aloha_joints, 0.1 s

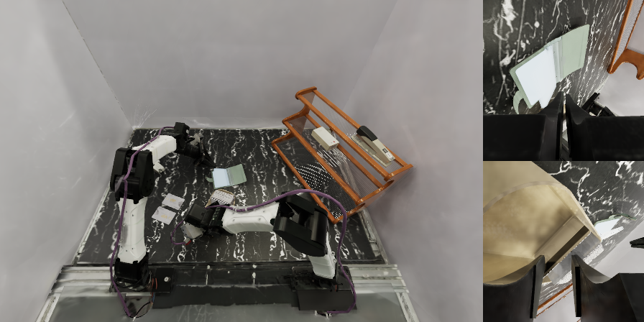R joints 71 115 73 -22 27 -60, 240 64 49, 55 21 -81, 65 50 57, 33. L joints -9 132 101 -37 46 -31, 451 93 74, 16 -75 -64, 14 -63 77, 0. Camera -110 -20 812, 62 -2 -79, -1 -100 1
[-0.166, 2.310, 1.762, -0.639, 0.798, -0.537, 0.00, 1.233, 2.004, 1.267, -0.391, 0.465, -1.039, 0.35]

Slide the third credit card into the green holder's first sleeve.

[-0.166, 2.310, 1.762, -0.639, 0.798, -0.537, 0.00, 1.228, 2.001, 1.272, -0.396, 0.455, -1.008, 0.35]
